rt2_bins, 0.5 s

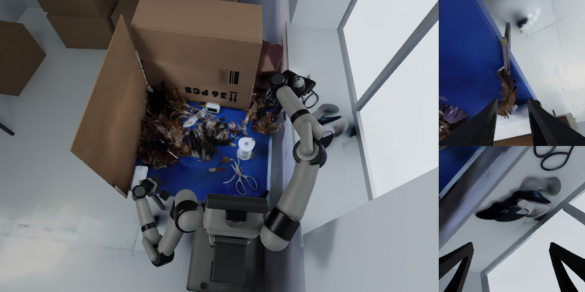R 512 -263 520, 12 -38 -92, 70 -63 35, 89. L 222 430 43, 12 22 -97, -86 50 0, 36. Camera -194 48 1392, 46 2 -89, 7 -100 1

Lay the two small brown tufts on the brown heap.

0 128 128 128 128 128 128 2 129 129 112 128 129 125 171
